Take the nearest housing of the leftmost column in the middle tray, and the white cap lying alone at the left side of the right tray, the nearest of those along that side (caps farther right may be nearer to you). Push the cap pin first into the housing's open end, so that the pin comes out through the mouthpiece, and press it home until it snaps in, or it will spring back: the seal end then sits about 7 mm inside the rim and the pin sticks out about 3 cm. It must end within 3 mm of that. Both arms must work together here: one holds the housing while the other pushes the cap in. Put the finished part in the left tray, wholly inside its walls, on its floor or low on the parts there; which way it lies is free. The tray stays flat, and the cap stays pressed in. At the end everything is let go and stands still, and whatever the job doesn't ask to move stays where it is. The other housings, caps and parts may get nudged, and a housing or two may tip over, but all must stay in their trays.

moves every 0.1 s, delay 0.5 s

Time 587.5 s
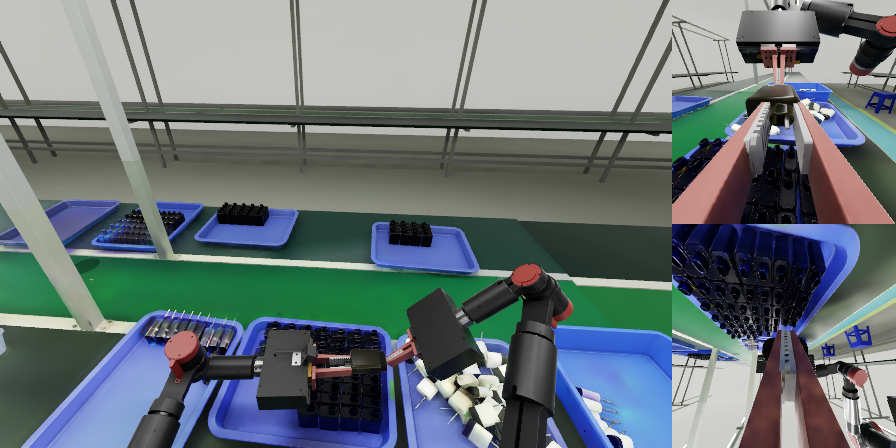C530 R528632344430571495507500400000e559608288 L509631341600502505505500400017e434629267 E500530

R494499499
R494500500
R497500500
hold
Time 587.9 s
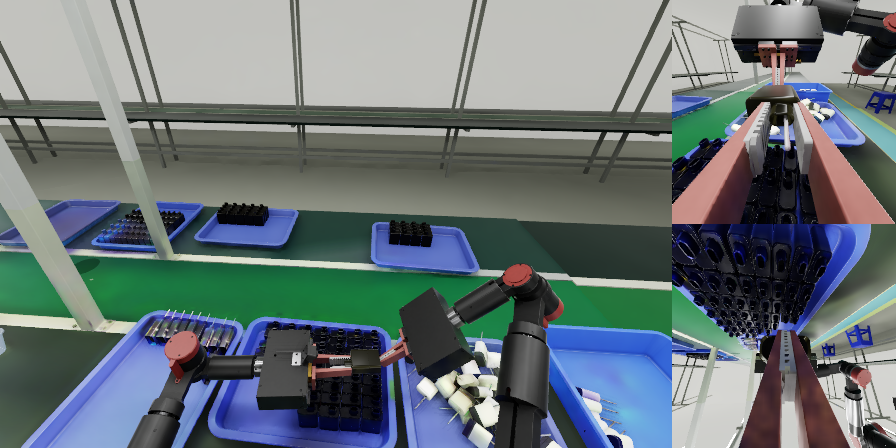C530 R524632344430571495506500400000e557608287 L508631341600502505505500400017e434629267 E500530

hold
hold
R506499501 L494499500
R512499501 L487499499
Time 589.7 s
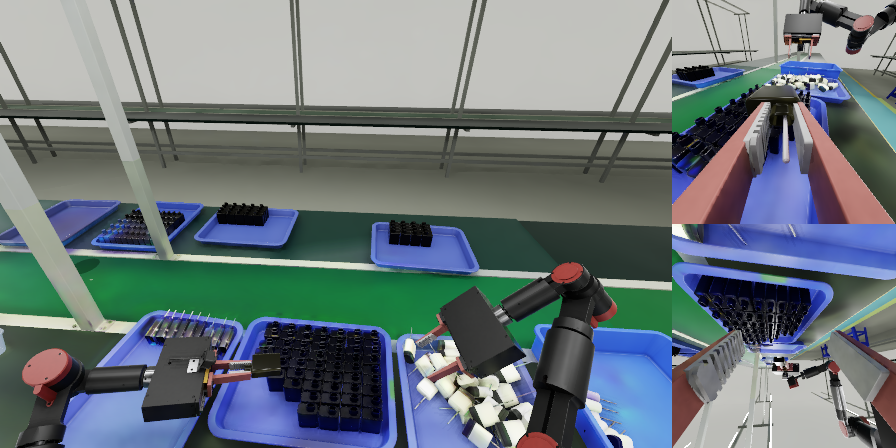C530 R546632345430571495507500400068e570610293 L455635340596519522523497403017e408635260 E500530

L438509498497493508490
L439512498497492508490
L450527496499494506490
L461541494499497503490
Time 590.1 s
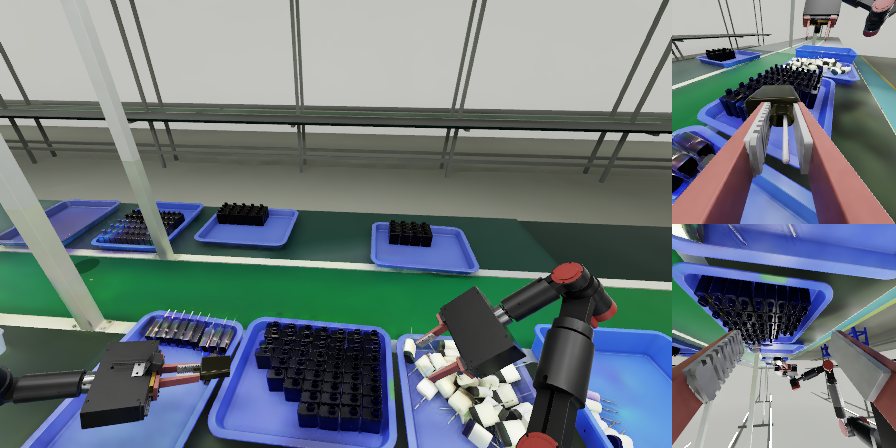C530 R546632345430571495507500400069e570610293 L429638340590530532534498406017e393634257 E500530

L477541494
L488536495
L495525497
L498515498
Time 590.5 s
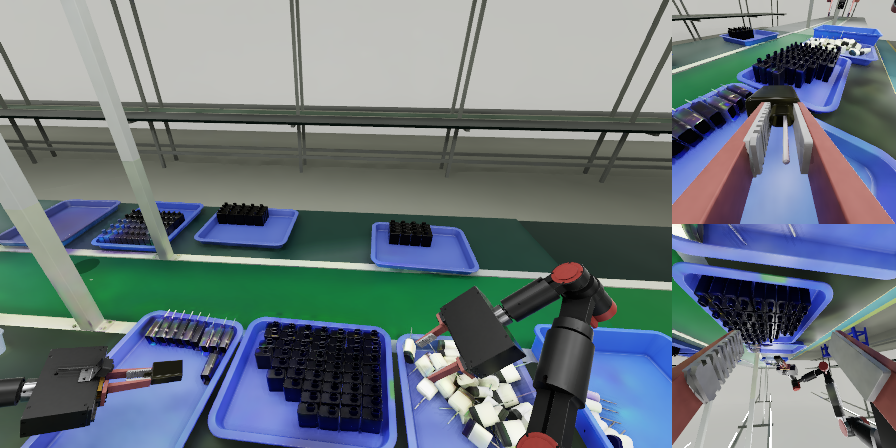C530 R546632345430571495507500400069e570610293 L403644340582541540544499410017e381631255 E500530

L499509500
L499508500
L500504500
hold
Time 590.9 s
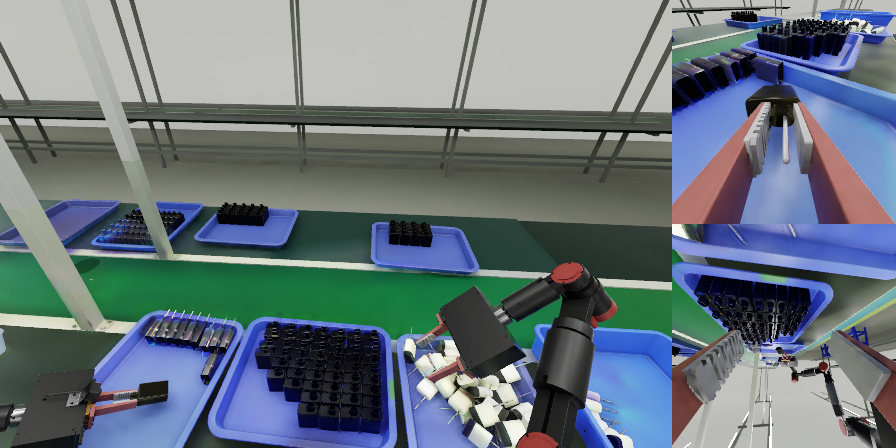C530 R546632345430571495507500400069e570610293 L394660337581542541546499411017e378630253 E500530

hold
hold
L500500500500500500520
L500500500500500500520
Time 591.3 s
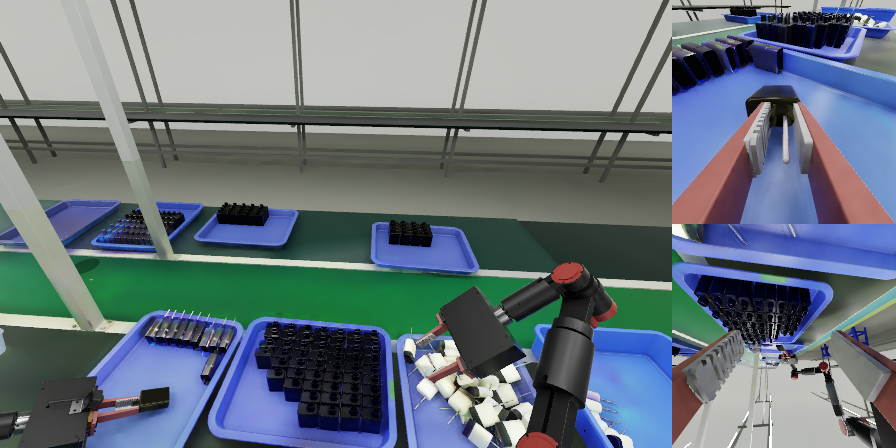C530 R546632345430571495507500400069e570610293 L393664337581542541546498411017e377630253 E500530

L500499500500500500515
hold
hold
hold
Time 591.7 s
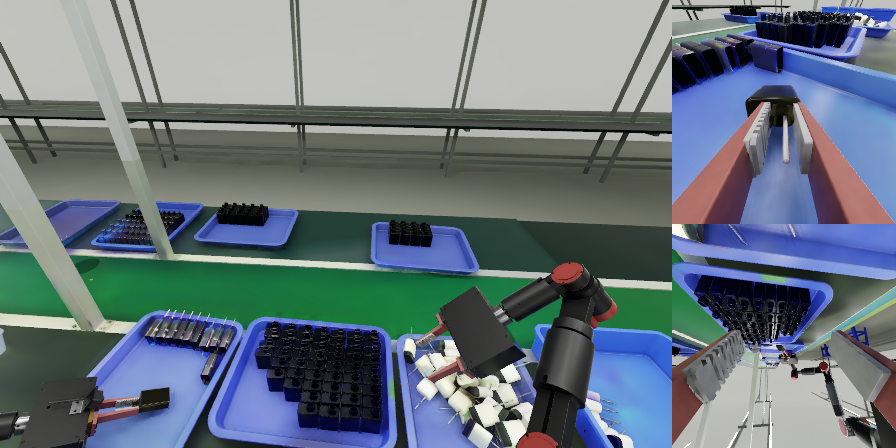C530 R546632345430571495507500400069e570610293 L393664337581542541546498411019e377630253 E500530

hold
L498493499500500500534
L497486498500500500534
L493469497500500500524
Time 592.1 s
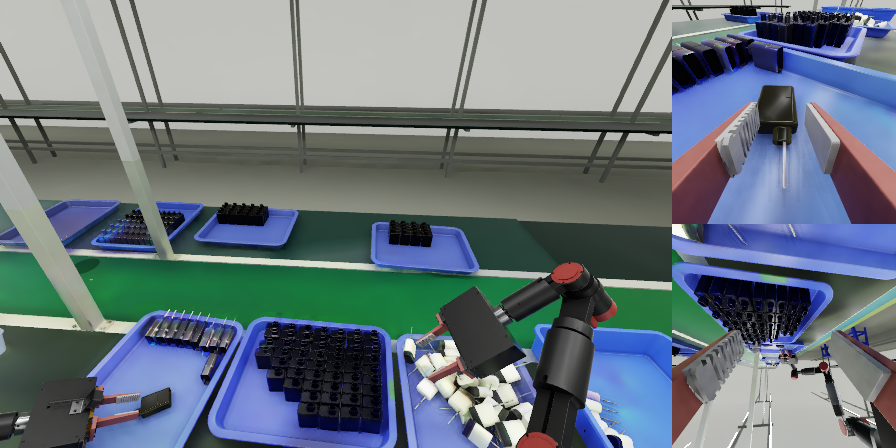C530 R546632345430571495507500400069e570610293 L393664337581542541546498411036e377630253 E500530

L490455495500500500512
L489450494
L490450495
L493464497
L495478498
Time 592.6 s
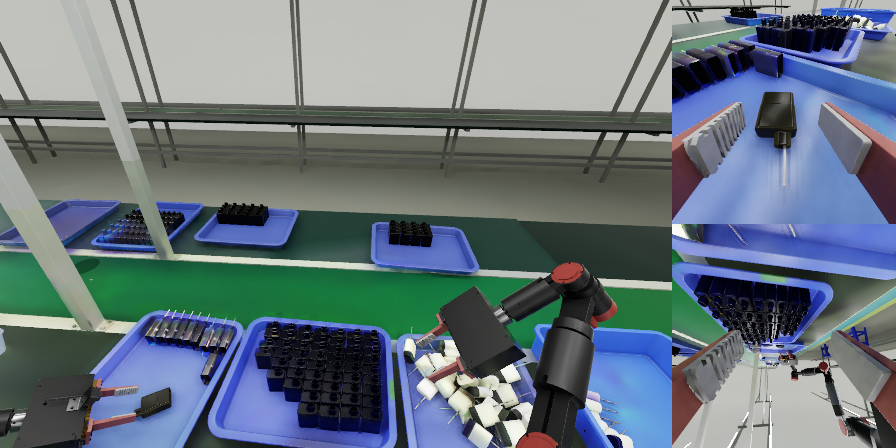C530 R546632345430571495507500400069e570610293 L393659337581542541546498411064e376630253 E500530

L498490499
L499497500
hold
hold
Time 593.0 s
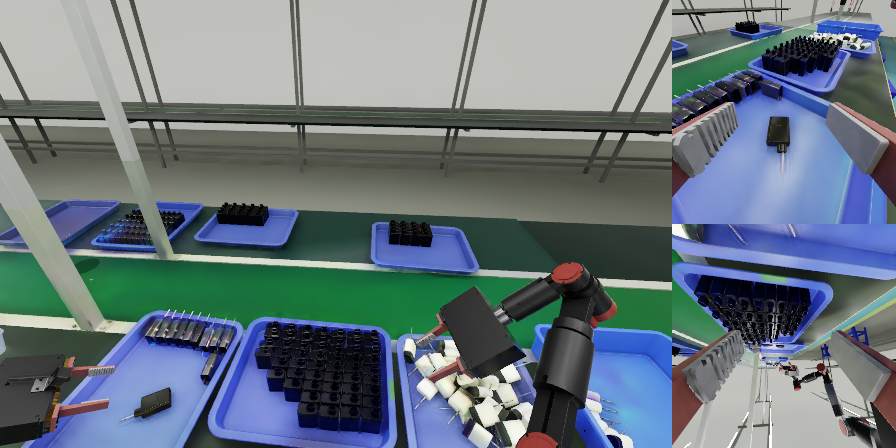C530 R546632345430571495507500400069e570610293 L388640335581542541546498411070e372627253 E500530

hold
hold
hold
hold
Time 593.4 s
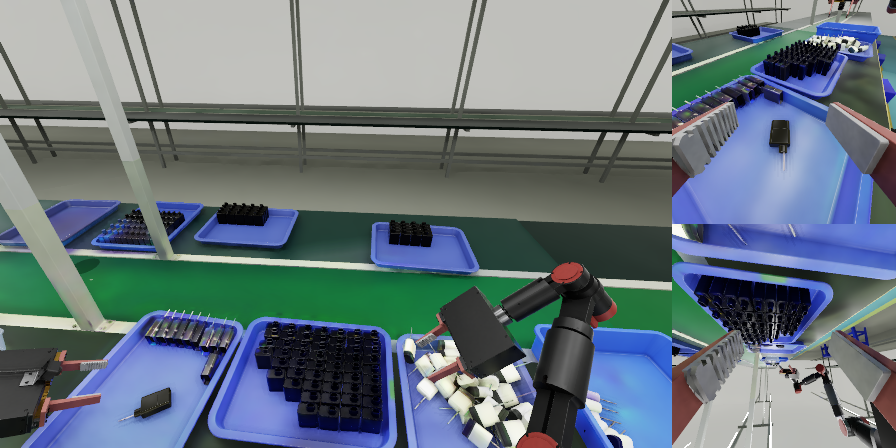C530 R546632345430571495507500400069e570610293 L387636334581543541546499411070e370626254 E500530

hold
hold
hold
hold
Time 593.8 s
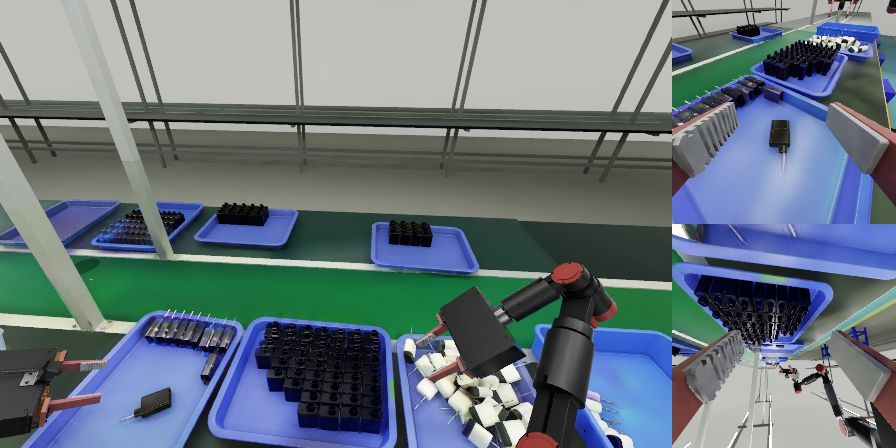C530 R546632345430571495507500400069e570610293 L387636334581543541546499411070e370626254 E500530

hold
hold
hold
hold
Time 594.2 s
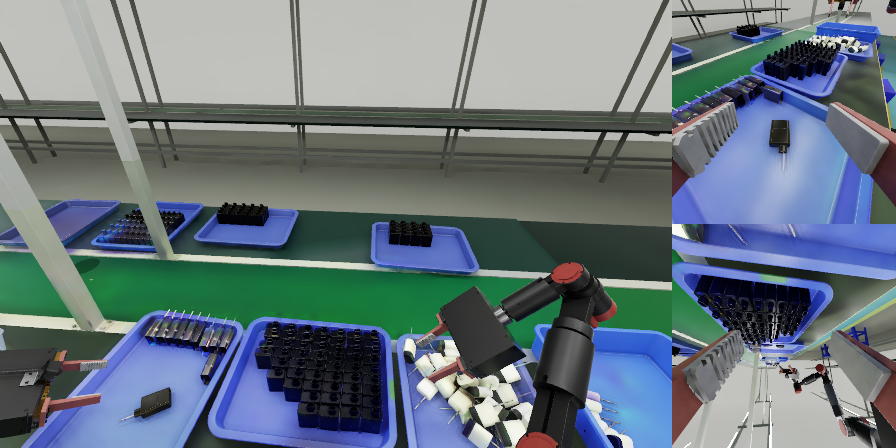C530 R546632345430571495507500400069e570610293 L387636334581543541546499411070e370626254 E500530

done
